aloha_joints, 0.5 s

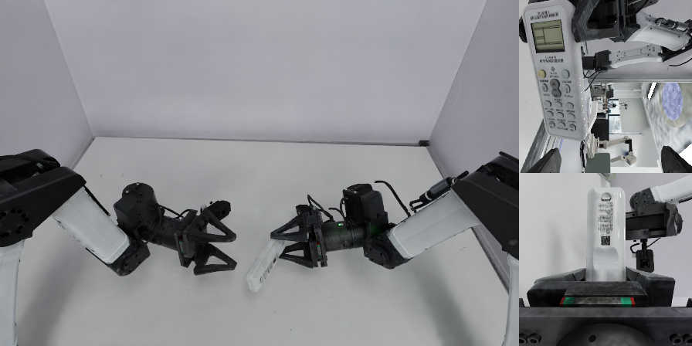R joints 35 113 45 44 -53 79, 274 -44 98, -1 97 -24, 16 24 96, 50. L joints -34 116 40 80 74 -94, 217 56 148, -32 -95 0, 1 0 100, 76. Camera -165 1 671, 76 0 -66, 1 -100 2
[-0.598, 2.022, 0.698, 1.388, 1.291, -1.635, 0.80, 0.611, 1.964, 0.778, 0.761, -0.927, 1.385, 0.53]

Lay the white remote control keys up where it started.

[-0.602, 2.025, 0.699, 1.377, 1.291, -1.626, 0.81, 0.601, 2.047, 0.788, 1.261, -1.098, 1.572, 0.41]
